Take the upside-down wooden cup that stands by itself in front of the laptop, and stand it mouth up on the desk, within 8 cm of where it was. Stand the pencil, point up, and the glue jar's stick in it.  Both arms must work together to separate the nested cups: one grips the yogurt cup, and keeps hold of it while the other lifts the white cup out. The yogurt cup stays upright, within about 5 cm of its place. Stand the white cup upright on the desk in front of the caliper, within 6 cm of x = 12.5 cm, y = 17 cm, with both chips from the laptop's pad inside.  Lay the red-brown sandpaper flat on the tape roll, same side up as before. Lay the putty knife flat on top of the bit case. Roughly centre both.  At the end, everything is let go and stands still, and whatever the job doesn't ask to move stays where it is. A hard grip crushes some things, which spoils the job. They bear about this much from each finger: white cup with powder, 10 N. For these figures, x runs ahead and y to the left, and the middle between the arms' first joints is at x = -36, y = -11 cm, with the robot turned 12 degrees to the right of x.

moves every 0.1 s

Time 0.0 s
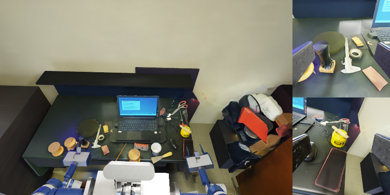C547 R589766377501534594596473508086e601752235 L392767384501535594600503498087e390754239

L514505496502502500500
R500496501 L528514490502503499500
R500496501 L542521486504505498500
R500498501 L553525483505507497500
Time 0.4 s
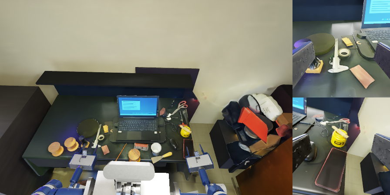C547 R589766377501535594596473508086e601752235 L406772381508528596600502491086e400750234

L556526481505507497500
L557526481506506498500
L557525482506506497500
L556525482506507497500
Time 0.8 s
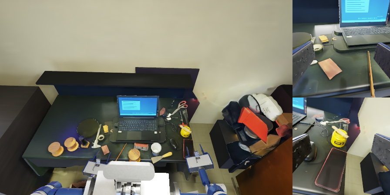C547 R589766377501535594596473508086e601752235 L430782373520518596598500480086e417744229

L556525482506507498500
L556525482506506497500
L557525482505506497500
L556524482506507498500
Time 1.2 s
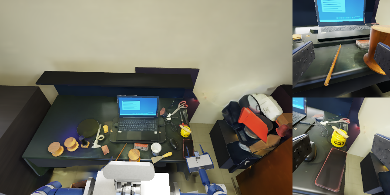C547 R589766377501535594596473508086e601752235 L455792364531508595595501469086e427743233

L554522484506506498500
L554522484505506497500
L540516489504504497500
L527512491503503498500
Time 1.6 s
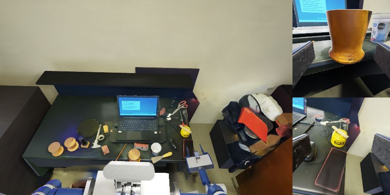C547 R589766377501535594596473508086e601752235 L475800358539499592592501461086e431746240

L513506495
L503502499
hold
L500501499
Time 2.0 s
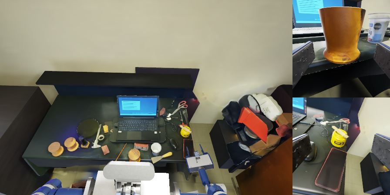C547 R589766377501535594596473508086e601752235 L477801358540498592592501460086e431748242

L500501498
L501502498
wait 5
L504502514
L509503528
L511502534
L511501536
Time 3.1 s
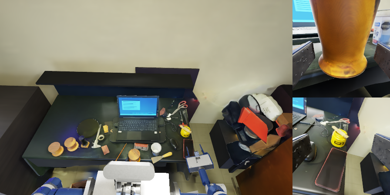C547 R589766377501535594596473508086e601752235 L480802368540498592592500460086e433750249

L510501530
L508500524
L504500512500500500468
L501499504500500500468
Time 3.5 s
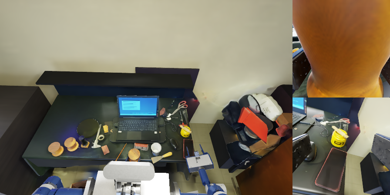C547 R589766377501535594596473508086e601752235 L483802377540498592592501460077e435752256

L500500501500500500478
L500500500500500500478
L500499500500500500478
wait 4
L500486500495500488490
L500472500491500476490
L500475498486500465490
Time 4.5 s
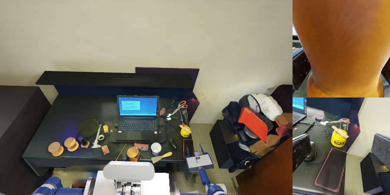C547 R589766377501535594596473508086e601752235 L483795377539499592588473462078e434751252

L500480498482500455490
L500484499482500453490
L500487500482500453490
L500490501482500452490
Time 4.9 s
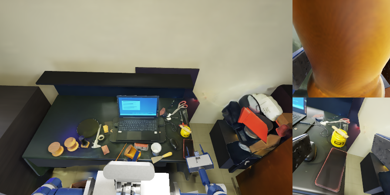C547 R589766377501535594596473508086e601752235 L483788377538499592544412481078e428753248

L500492502482500452490
L499495504481500452490
L499497505481500452490
L500499505482500452490
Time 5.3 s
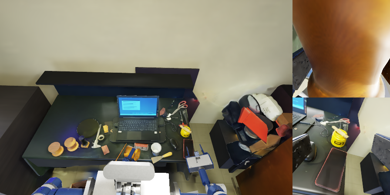C547 R589766377501535594596473508086e601752235 L482788379538500593473405512078e422756249

L500500505482500452490
L499501505482500452490
L499502505482500452490
L499507504482500453490
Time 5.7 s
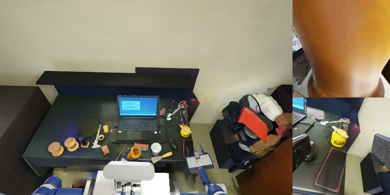C547 R589766377501535594596473508086e601752235 L483789381538501593417455534078e414760254

L500512502482500453490
L500515501488500469490
L500517500493500483490
L500512500497500492490
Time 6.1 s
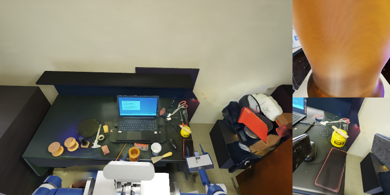C547 R589766377501535594596473508086e601752235 L483796380538502593407499538078e408763260

L500506501
L500502501500500500514
L500500500500500500509
hold
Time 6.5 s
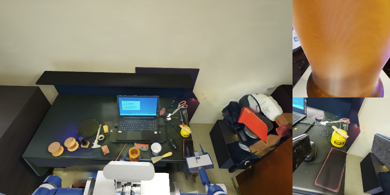C547 R589766377501535594596473508086e601752235 L483797381538501593407500538087e408764261

hold
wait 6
L495500487
L490500474
L481494463501502510500
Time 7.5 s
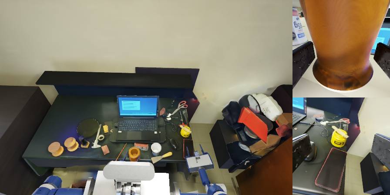C547 R589766377501535594596473508086e601752235 L480795374538501592408497538086e406761255

L473487457501503520500
L469479469501506535500
L469472483502510547500
L470477496501514548500
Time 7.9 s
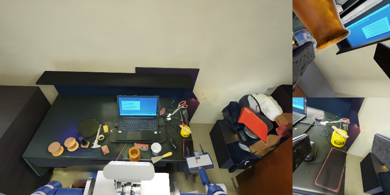C547 R589766377501535594596473508086e601752235 L467785364544520588431446547086e411748232

L472487508499517548500
L475491513498519548500
L473490517499519548500
L473491518498520546500
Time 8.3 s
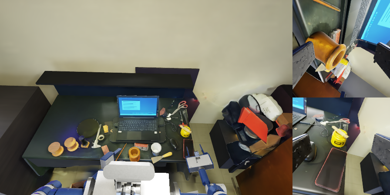C547 R589766377501535594596473508086e601752235 L456781369541553574500418558086e430747242

L473492520496521546500
L466502522489522541494
L459509527484523537494
L457518526478520528489
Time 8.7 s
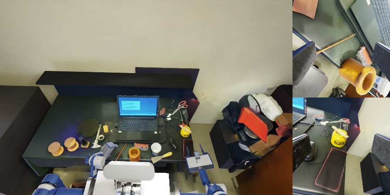C547 R589766377501535594596473508086e601752235 L440784379521584550564449558079e430759281

L456523528473516519491
L456525527473513516500
L459524526474512514500
L471518519480509510488
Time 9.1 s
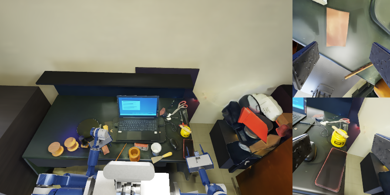C547 R589766377501535594596473508086e601752235 L422796389504599510583491556070e422754318

L478511514487505507489
L489505507494503504500
L497501501
hold
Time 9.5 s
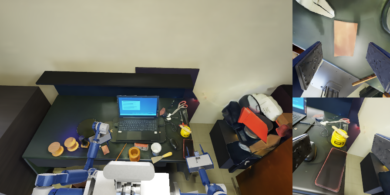C547 R589766377501535594596473508086e601752235 L418799391499600501585500553063e418750326

hold
hold
L501516500
L502531500
L501530499
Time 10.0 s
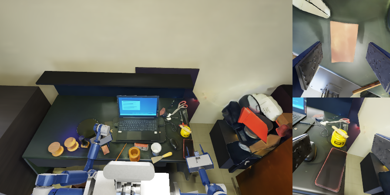C547 R589766377501535594596473508086e601752235 L419806392499600502585500552063e418752324

L500524500500501500500
L500516500
L500508500
L500503500500500500473
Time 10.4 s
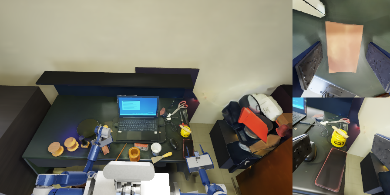C547 R589766377501535594596473508086e601752235 L419812392499600502586500551054e417753322

L500501500500500500473
L500501500500500500490
L500500500500500500492
L500500500500500500492
L500500500500500500492
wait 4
L497486504
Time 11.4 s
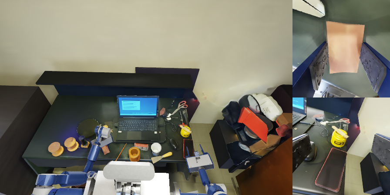C547 R589766377501535594596473508086e604752236 L419811392499600501586500551044e417752324

L495472508
R504502514497493501492 L485475528
R508505528493486502492 L474484547
R512509541490479502486 L471490551
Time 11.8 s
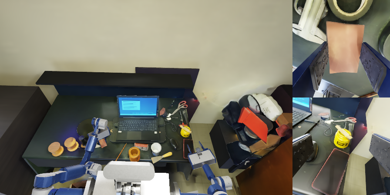C547 R591768385487541590594477524076e623746248 L411804405499600501586501552044e412744335

R514512550488474503488 L471492552
R503513541490475504484 L481503533
R511511530493486501487 L493504512
R525517533491489500495e499498539 L498511504
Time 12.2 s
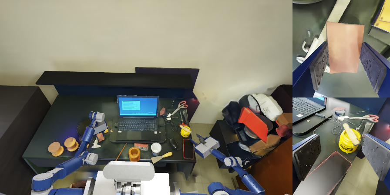C547 R598774401461552576583484553058e655718279 L405805417499600501586500552044e407735345

R513512525493489502500e481533521 L499509504
R501507534494484507500 L499504502
R509520542491480505500 L500503500
R505514535493484504486 L500502500500500500514
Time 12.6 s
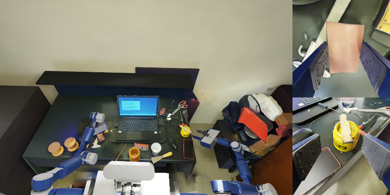C547 R603782415442558558568496573053e644730298 L405807417499600501586500552048e406735345

R501507525496490503486 L500501500500500500511
R498503512498495502495
R500498504
hold
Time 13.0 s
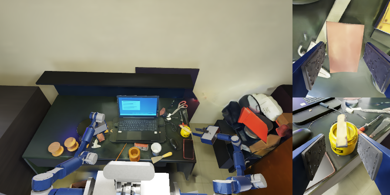C547 R603784419437558552563499578045e638732310 L405807417499600501586500552055e406735345

hold
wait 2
R494508505506504507500 L500483498501503500500
R488516509512508513500 L501466497502505500500
R485522509512509514500 L506457486506522500512
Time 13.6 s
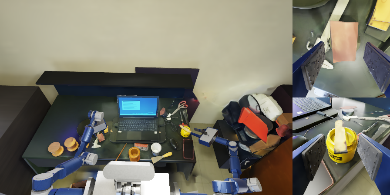C547 R600788422435544562568497573044e633738308 L406797416500600505591498542059e406737343

R483523509511509515500 L509452477511539501512
R487517509506505509500 L511458472513545501516
R491511507 L512464471513548501512
R495503504500500500467 L509473476511538501510
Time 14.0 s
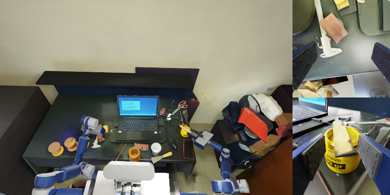C547 R596793426436531570573499568034e623746309 L411779405507597522597498476081e402747334

R498499501500500500467 L506480482508527500507
R500500500500500500488 L503490491504514500500
R500501500500500500490 L500497498501503500500
R500500500500500500490 L500500500
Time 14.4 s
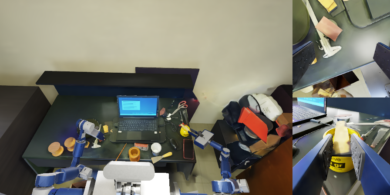C547 R596793426436531570574499568023e623746309 L412775401511596525591500458085e398750331

R500500500500500500489
hold
hold
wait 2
R496486498499500499490
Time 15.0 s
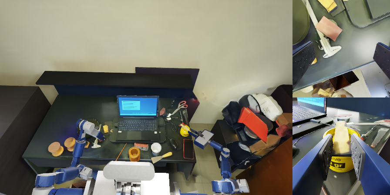C547 R595792426436531570574499568023e624746308 L412775401511596525591500458085e398750331

R491472495498500498490
R474477484494499492490
R457483475490498488490
R449484472490497487490
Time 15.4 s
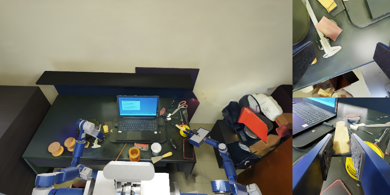C547 R581783419439546564573501569023e634741300 L412775401511596525591500458085e398750331

R448488471489497486490
R452490471489498485490
R448487471490497486490e495489526
R450485474491497485490e478502534
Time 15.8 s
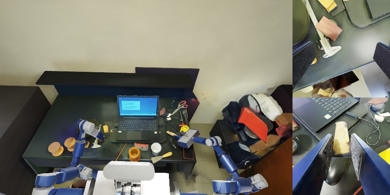C547 R559779406450569551571499571023e638732308 L412775401511596525591500458085e398750331

R449486473489498486490
R448486473489498487490
R447484474490498487490
R447485473489498487490
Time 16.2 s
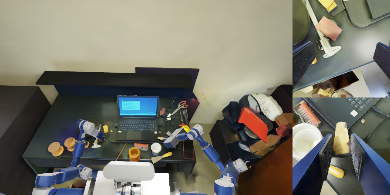C547 R537773395464586536568498573023e619732328 L412775401511596525591500458085e398750331

R444484472489497487490
R444484472489497488490
R445484471489497487490e418483530
R446485471489498487490e415479521
